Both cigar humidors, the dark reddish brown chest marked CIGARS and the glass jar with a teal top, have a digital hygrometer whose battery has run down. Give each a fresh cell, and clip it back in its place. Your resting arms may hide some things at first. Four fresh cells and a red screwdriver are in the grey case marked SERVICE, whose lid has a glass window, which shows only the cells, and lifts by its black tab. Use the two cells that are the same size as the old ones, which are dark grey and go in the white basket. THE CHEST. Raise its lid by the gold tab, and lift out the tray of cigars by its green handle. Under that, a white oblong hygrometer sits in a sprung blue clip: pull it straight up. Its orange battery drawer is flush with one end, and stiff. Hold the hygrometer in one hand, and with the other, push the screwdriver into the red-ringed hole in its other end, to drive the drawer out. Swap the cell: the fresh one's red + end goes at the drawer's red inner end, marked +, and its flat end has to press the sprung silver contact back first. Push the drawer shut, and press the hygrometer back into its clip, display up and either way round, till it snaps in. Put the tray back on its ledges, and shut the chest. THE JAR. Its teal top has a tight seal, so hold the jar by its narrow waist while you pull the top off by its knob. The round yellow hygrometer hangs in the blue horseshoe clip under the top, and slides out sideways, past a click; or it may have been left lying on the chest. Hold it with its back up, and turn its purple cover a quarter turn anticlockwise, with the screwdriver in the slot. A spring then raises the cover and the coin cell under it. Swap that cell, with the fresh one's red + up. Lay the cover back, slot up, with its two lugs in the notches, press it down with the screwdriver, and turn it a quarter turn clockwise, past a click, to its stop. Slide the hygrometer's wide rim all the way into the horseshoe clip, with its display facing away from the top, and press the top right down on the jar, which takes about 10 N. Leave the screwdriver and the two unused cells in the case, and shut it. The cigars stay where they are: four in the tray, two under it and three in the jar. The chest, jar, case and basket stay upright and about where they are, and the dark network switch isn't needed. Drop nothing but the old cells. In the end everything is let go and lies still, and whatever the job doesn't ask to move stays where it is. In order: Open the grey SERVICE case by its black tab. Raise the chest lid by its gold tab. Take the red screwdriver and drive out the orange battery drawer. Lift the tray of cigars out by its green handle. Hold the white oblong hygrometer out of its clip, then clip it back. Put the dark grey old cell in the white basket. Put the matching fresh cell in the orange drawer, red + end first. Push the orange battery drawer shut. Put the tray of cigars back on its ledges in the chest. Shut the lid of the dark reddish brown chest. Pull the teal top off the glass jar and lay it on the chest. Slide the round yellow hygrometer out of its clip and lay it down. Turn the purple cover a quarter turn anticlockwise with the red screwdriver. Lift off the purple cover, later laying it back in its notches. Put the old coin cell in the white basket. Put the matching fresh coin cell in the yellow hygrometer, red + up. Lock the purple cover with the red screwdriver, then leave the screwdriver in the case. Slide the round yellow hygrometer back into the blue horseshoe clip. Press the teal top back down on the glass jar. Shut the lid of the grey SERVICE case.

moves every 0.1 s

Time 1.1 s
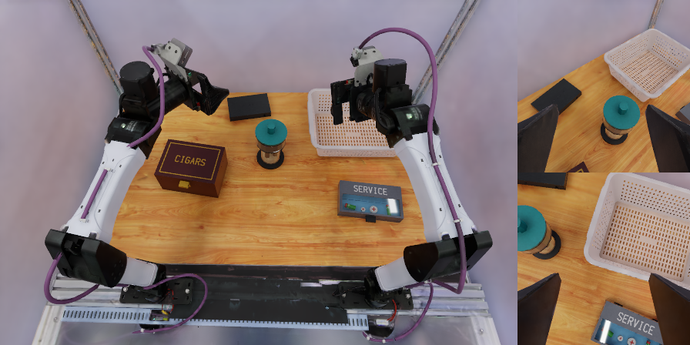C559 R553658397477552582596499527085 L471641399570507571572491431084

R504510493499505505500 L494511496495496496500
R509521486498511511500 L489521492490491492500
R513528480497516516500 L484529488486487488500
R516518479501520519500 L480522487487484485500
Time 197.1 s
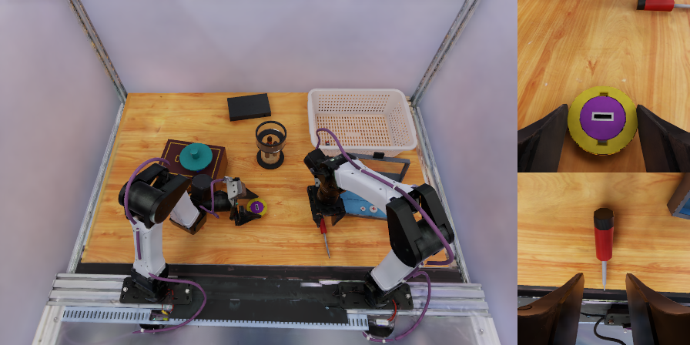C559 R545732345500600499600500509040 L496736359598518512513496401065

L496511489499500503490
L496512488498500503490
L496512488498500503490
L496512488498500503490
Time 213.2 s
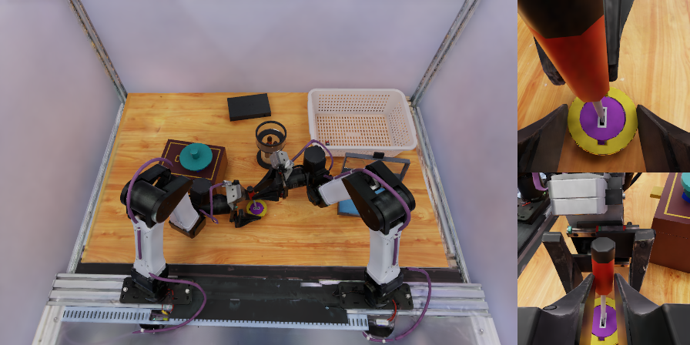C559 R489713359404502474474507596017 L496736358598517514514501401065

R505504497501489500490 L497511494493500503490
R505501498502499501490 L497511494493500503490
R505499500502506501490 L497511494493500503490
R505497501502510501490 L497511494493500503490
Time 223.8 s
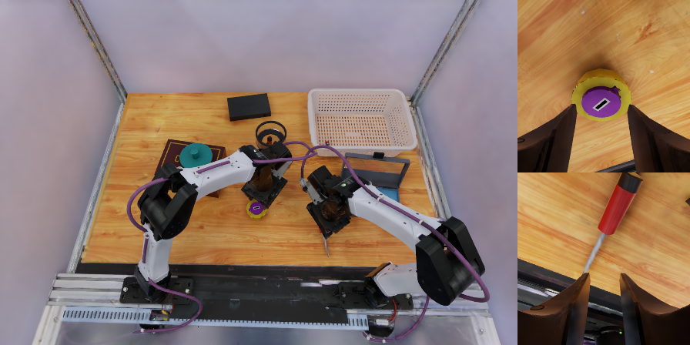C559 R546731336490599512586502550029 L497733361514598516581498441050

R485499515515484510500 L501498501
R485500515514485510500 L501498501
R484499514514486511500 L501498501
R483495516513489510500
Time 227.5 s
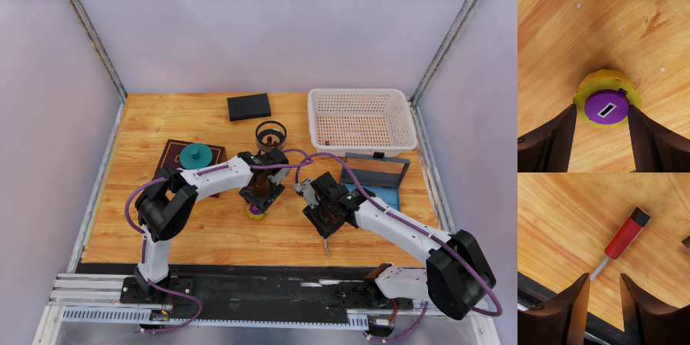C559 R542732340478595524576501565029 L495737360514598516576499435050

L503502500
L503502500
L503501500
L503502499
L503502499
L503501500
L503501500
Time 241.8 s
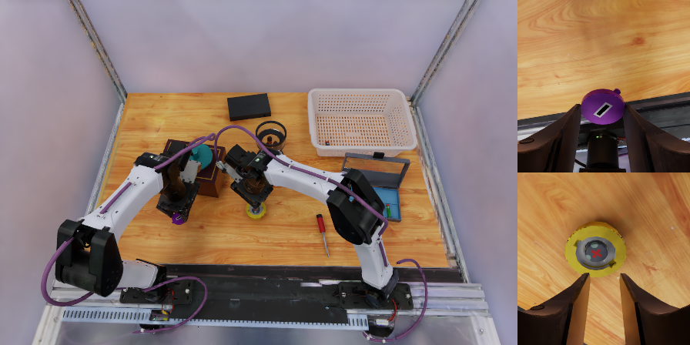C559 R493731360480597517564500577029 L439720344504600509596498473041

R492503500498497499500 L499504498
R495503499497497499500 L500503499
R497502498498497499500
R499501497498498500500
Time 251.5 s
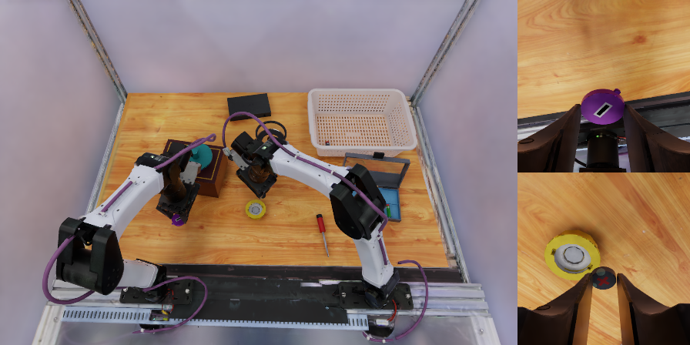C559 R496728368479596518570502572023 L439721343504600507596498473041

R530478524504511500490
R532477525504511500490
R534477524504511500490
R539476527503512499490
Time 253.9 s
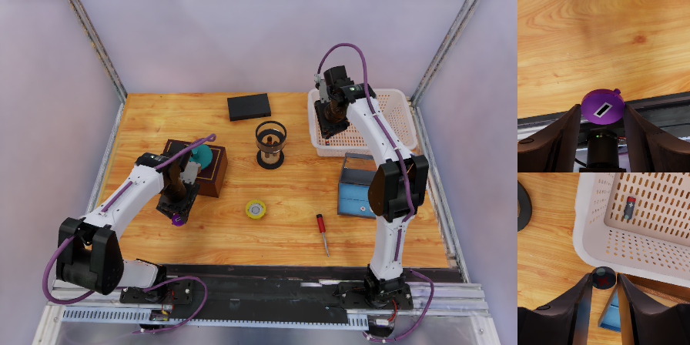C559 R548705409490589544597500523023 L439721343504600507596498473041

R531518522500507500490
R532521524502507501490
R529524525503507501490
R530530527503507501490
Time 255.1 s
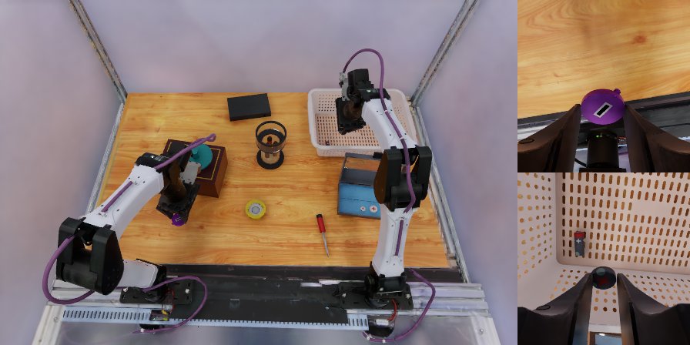C559 R566717423495587550600501507023 L439721343504600507596498473041

R511527504
R512527503
R513527503
R512527501497501500490
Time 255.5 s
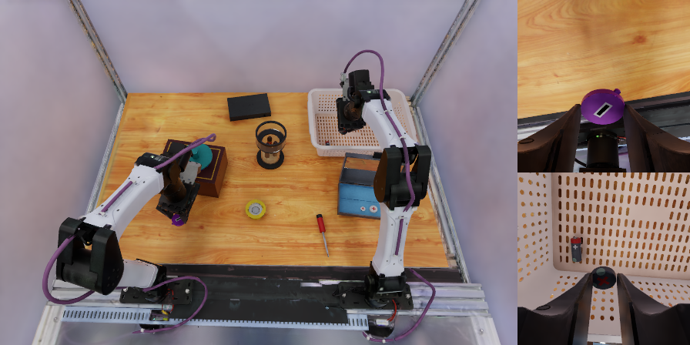C559 R567718424496586551600501507023 L439721343504600507596498473041

R510525500497500500490
R509523499497500500490
R508520499497500500490
R508519499497500500490
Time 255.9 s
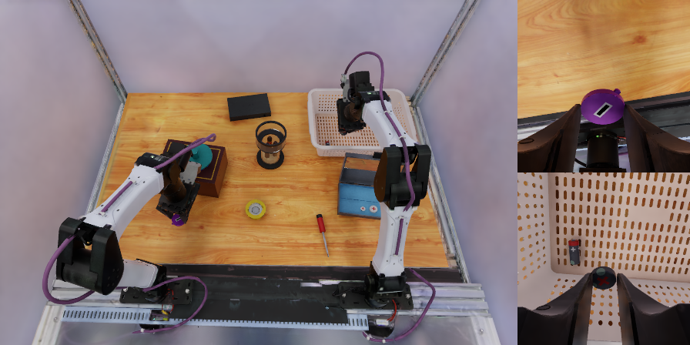C559 R567720425495586551600502506023 L439721343504600507596498473041

R508519498496500500490
R508518498496500499490
R505514498497500499490
R501507498
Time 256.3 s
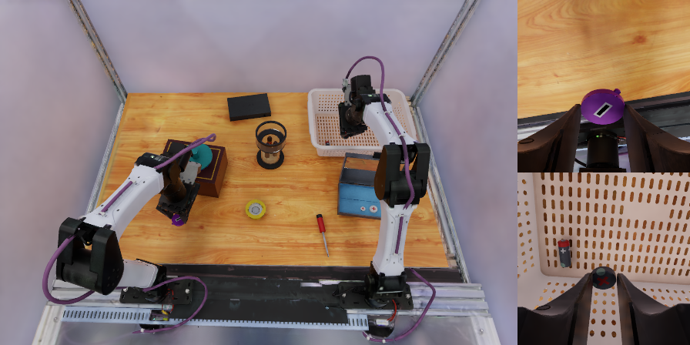C559 R569725424496588547600502505023 L439721343504600507596498473041

hold
R499496501
R499496502
R499496501
R499496501
R499496501
R499496501
R499496501
R500496501
R500496501
R500496501
R500496501
R500496501
R500497501
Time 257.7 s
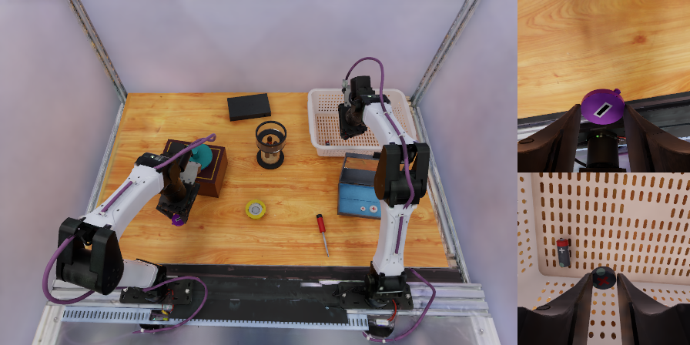C559 R569726424496588547600501506023 L439721343504600507596498473041

R500497501
R500498500
R500498500
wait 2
R500499499500500500517
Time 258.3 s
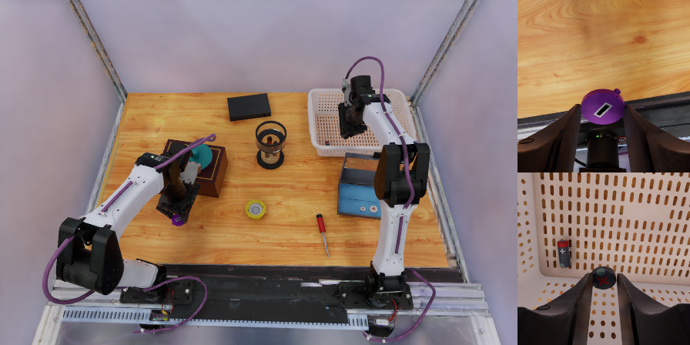C559 R569725424496588548600501506023 L439721343504600507596498473041

R500499499500500500517
R500499499500500500517
hold
hold
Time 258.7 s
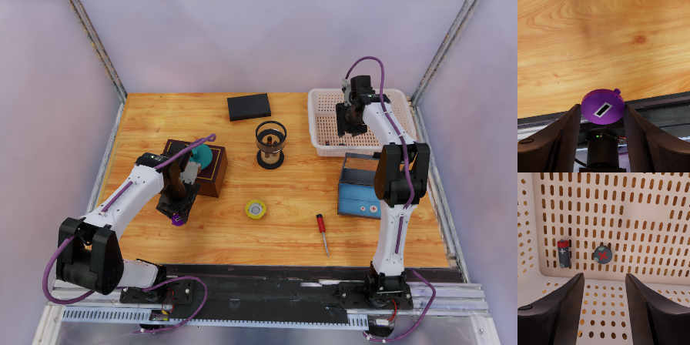C559 R569725424496588548600501506040 L439721343504600507596498473041

hold
hold
R503480486499498500500
R506462474498495499500
R509446459496492499492
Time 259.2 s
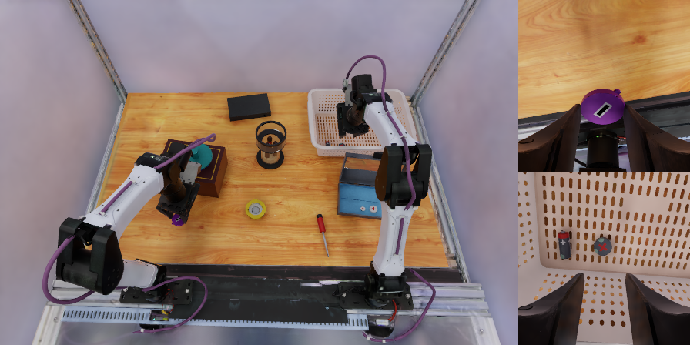C559 R570721421496588547600501507039 L439721343504600507596498473041

R511438450495489498492
R513450447494488498494
R513467447492488498500
R511481448490488498500
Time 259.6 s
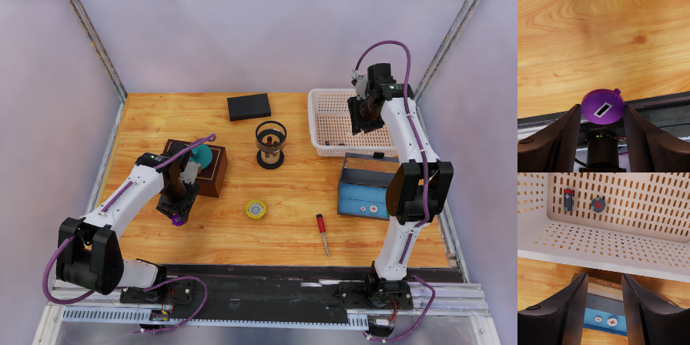C559 R573701409493588547599499517032 L439721343504600507596498473041

R507498460489490499500
R507507458488490499500
R508511455489489499500
R510511448489489499500
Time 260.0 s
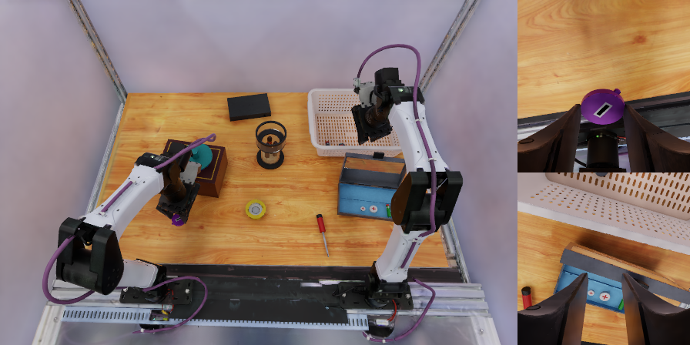C559 R575700399491591540597499524032 L439721343504600507596498473041

R511512447491488499500
R511515450493488499500
R510523452492488499500
R510532457492488500500
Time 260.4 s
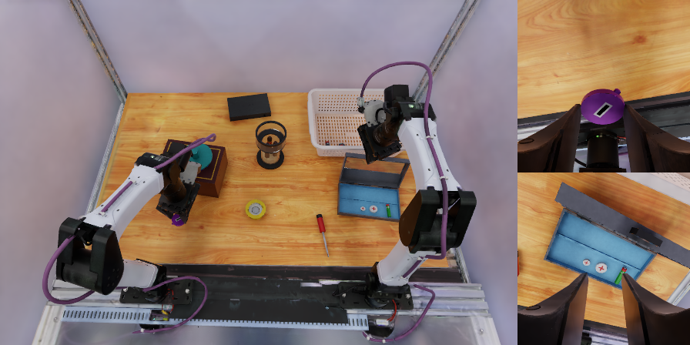C559 R579702382490594532594499534032 L439721343504600507596498473041

R509537463493488500500
R509540467494489500500
R506530480497491500500
R505531485498492500500
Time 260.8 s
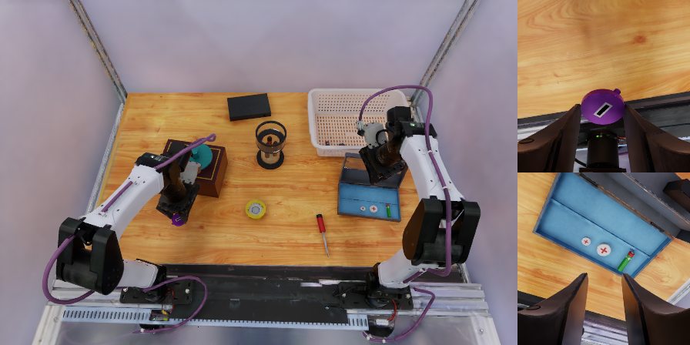C559 R582712371488596524591500542032 L439721343504600507596498473041

R506534487499492501500
R507541482498493501500
R506535484498494501500
R504530490499495501500
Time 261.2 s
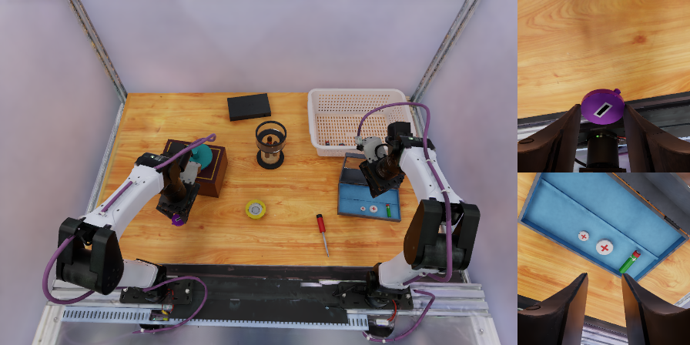C559 R584721365488597521589501546032 L439721343504600507596498473041

R502526494501495501500
R502526493500496501500
R502525492499497502500
R502521494
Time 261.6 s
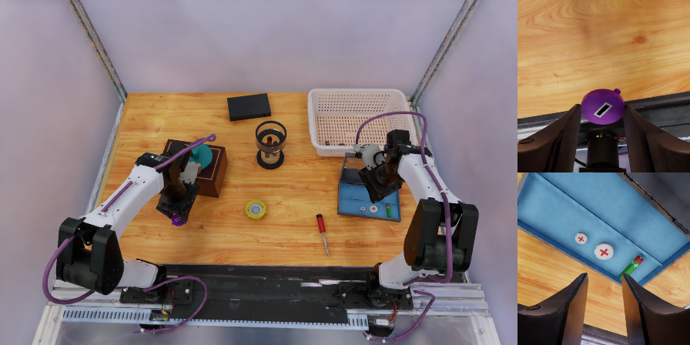C559 R585727363488597521587501549032 L439721343504600507596498473041

R501518495
R500518493
R499518492499498502500
R500518492498498502500
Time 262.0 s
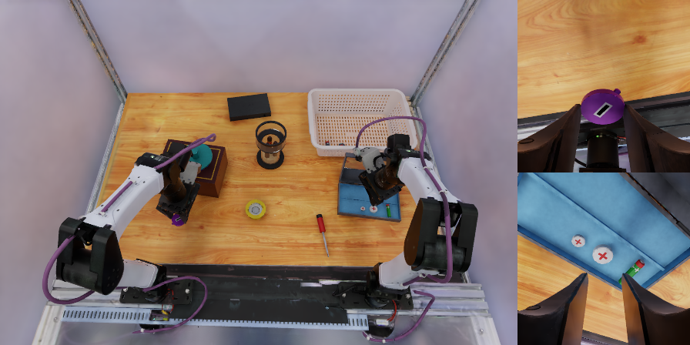C559 R585730363487597521587500550032 L439721343504600507596498473041

R500517492
R500513494
R499512494
R498510494498499502500
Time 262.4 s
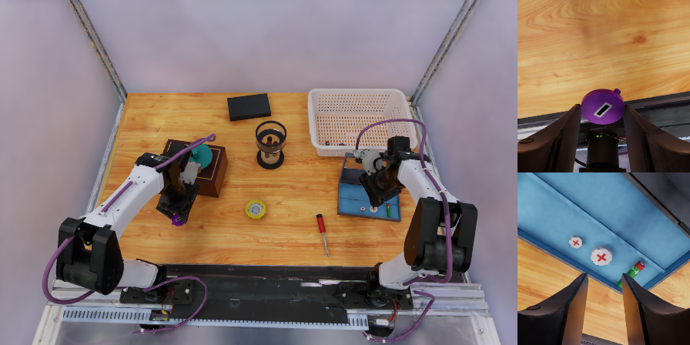C559 R586731362488597522587500550032 L439721343504600507596498473041

R498510494498499502500
R498510493498499502500
R498510493497499502500
R498508494497499502500
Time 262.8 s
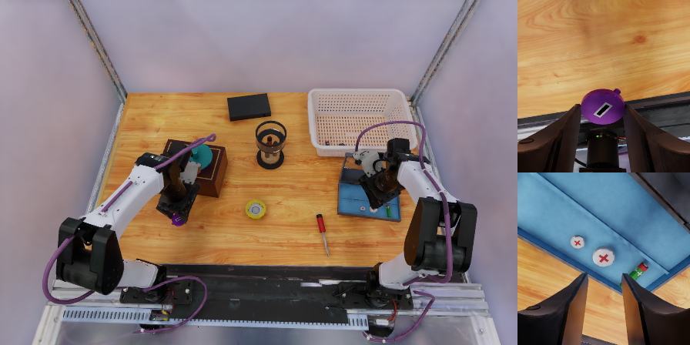C559 R586732361487597521586501551032 L439721343504600507596498473041

R498505497
R499504498
R499504498
R500503498
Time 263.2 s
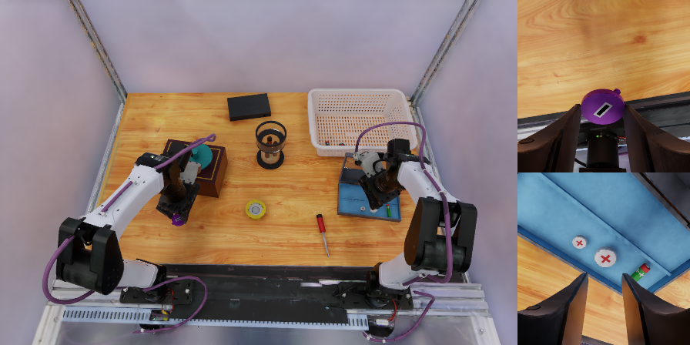C559 R585733361486597521586502551032 L439721343504600507596498473041

R500503498
R500503499
R500502499
hold
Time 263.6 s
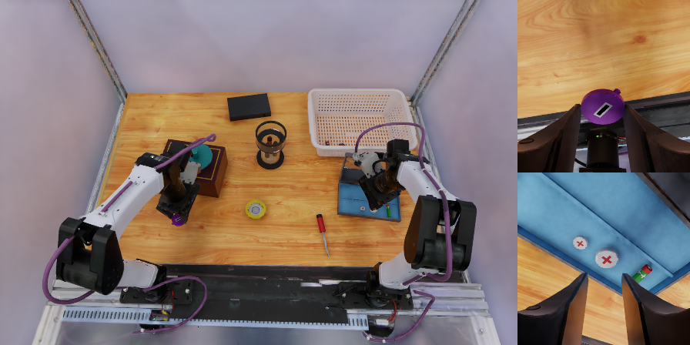C559 R585734361486597519586503551032 L439721343504600507596498473041

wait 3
R500505500
R500510500
R500513501
R500513502
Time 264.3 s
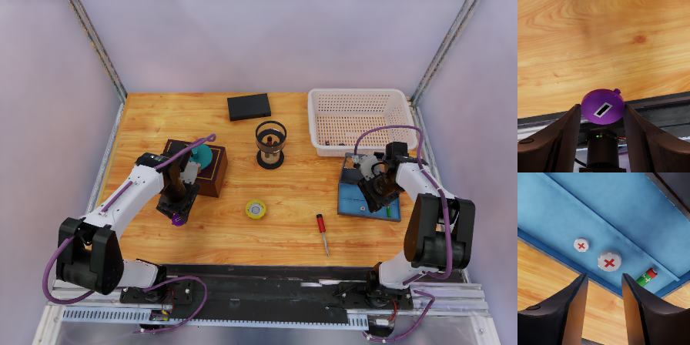C559 R585736360485597518586503551032 L439721343504600507596498473041

R500508504
R500506506
R501506506
R501508506
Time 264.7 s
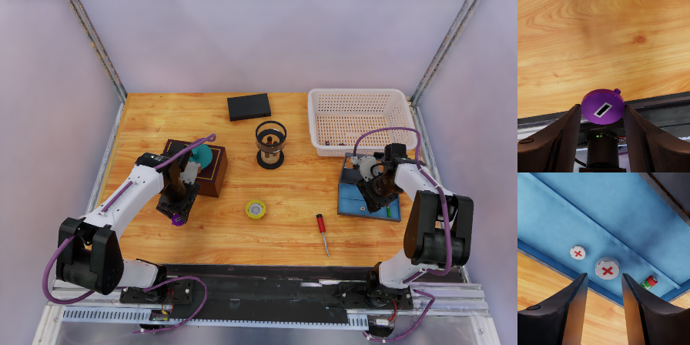C559 R585739361485597519586503551032 L439721343504600507596498473041

R500509505
R500506504
R500503504
R500501503
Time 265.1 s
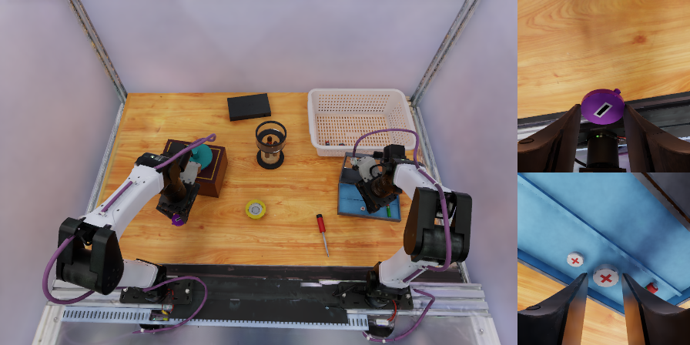C559 R585741361485597519586503551032 L439721343504600507596498473041

R500501503
R500501502
R500501502
hold
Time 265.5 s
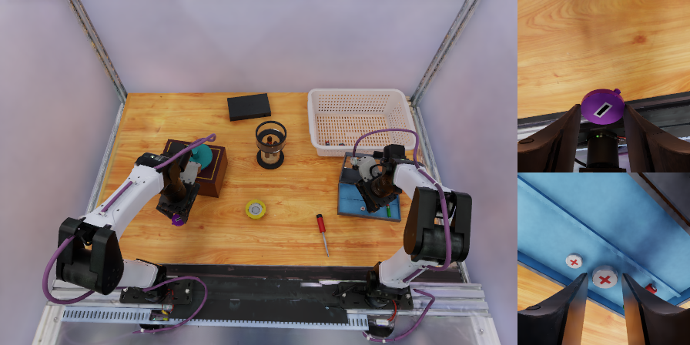C559 R585741362485597519586503551032 L439721343504600507596498473041

hold
hold
hold
R500500500500501500468
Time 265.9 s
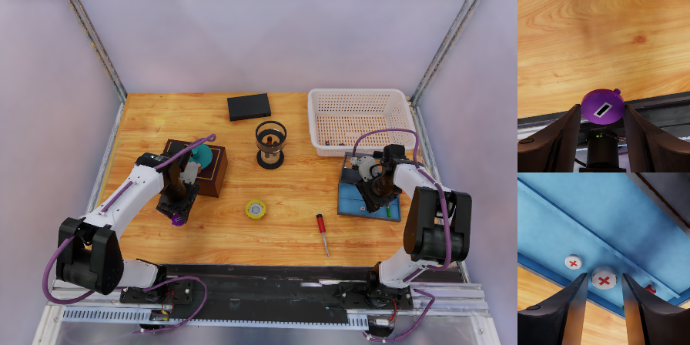C559 R585741362486597520586502551028 L439721343504600507596498473041

R500500500500501500468
R500500500500500500477
R500500500500500500477
R500500500500500500477
R500492500
R500485500
R500477500
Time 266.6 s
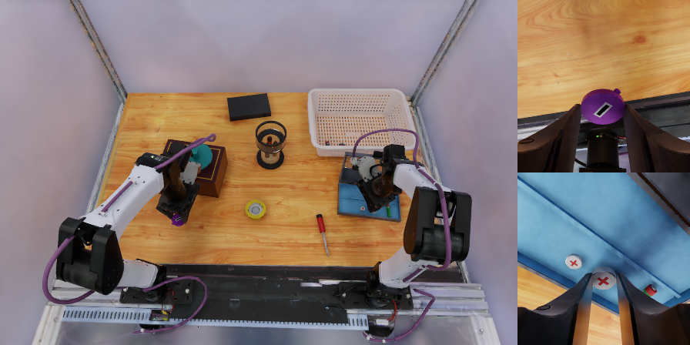C559 R585741362485597519586503551023 L439721343504600507596498473041

R500470501
R481460503502497500490
R462453502503493500490
R450457499502492500490
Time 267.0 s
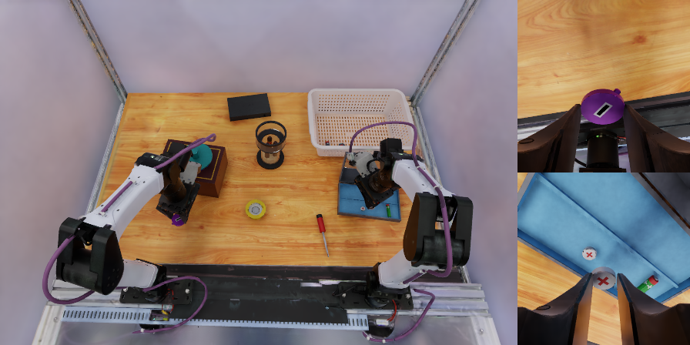C559 R579733362484597519583503555023 L439721343504600507596498473041

R449464497501493499490
R457472495500497499490
R460478495500499498490
R459479497501500498490
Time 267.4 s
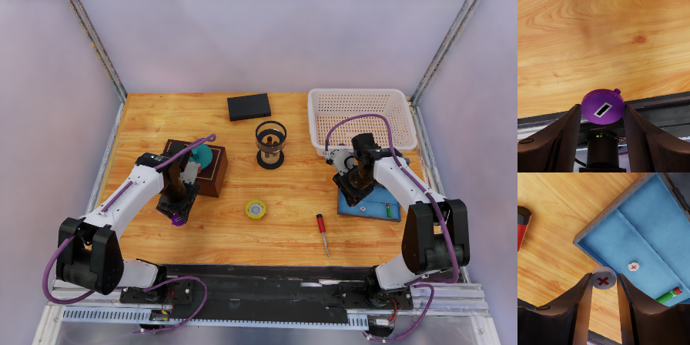C559 R565728361482597516578504562023 L439721343504600507596498473041

R457479500502500498490
R456481501502500499490
R456484502502500499490
R457488501501500498490
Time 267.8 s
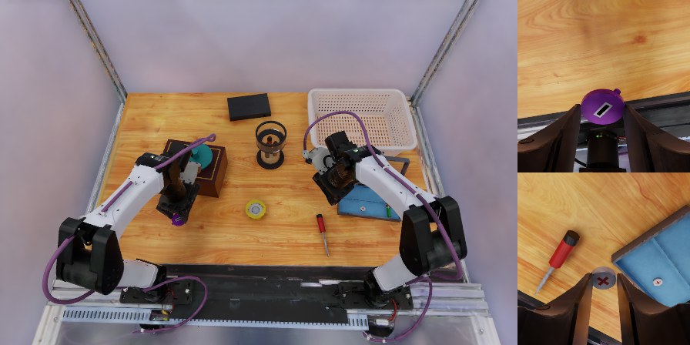C559 R549724360481597517575504566023 L439721343504600507596498473041

R472491501
R471491502501501498490
R469491502
R460491503501500498490
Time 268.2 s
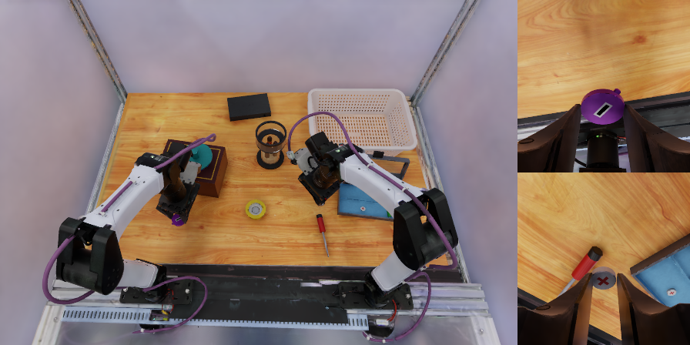C559 R538724360481597516574503567023 L439721343504600507596498473041

R468492502
R469493502501500499490
R468494502502500499490
R460494503503499499490
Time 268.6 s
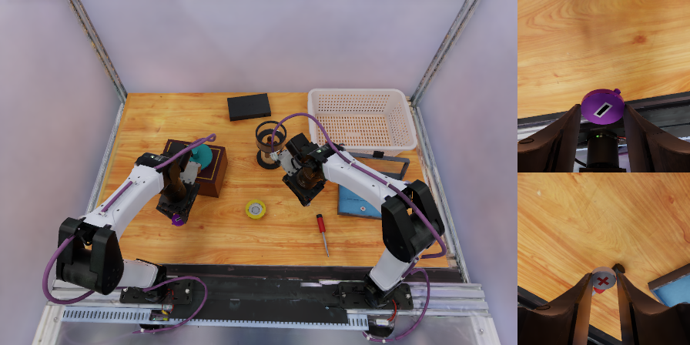C559 R529725360481597514572504569023 L439721343504600507596498473041

R467493502503499499490
R467495503502499499490
R466495506503500499490
R457496506503498499490
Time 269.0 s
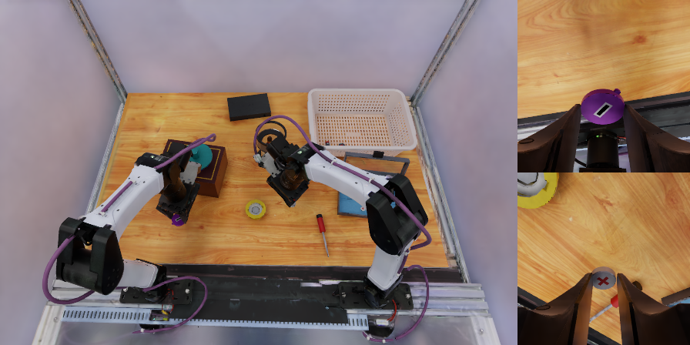C559 R516726360481597513569504572023 L439721343504600507596498473041

R467496502503498499490
R468498501503498499490
R468500503503499499490
R462501506503498499490
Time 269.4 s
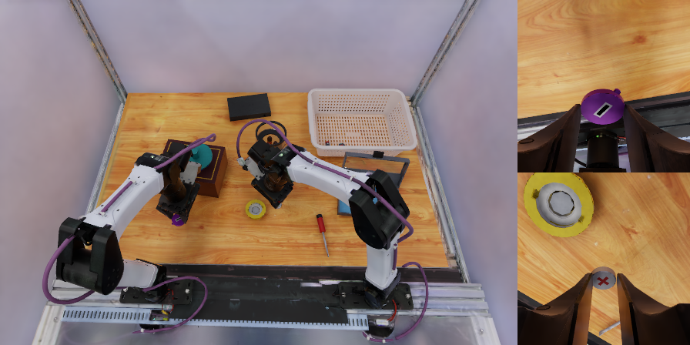C559 R508728359480597513567504574023 L439721343504600507596498473041

R467501503503498499490
R475502501503498499490
R481500503503498499490
R480499505504498500490
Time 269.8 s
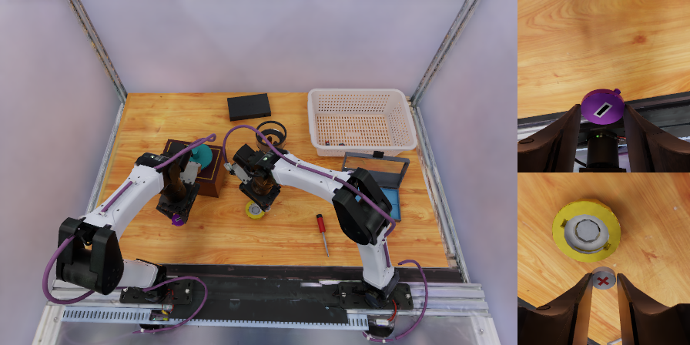C559 R498732358481598511564504577023 L439721343504600507596498473041

R480500506504498500490
R483499504504498500490
R484497506504498501490
R484496507504499501490
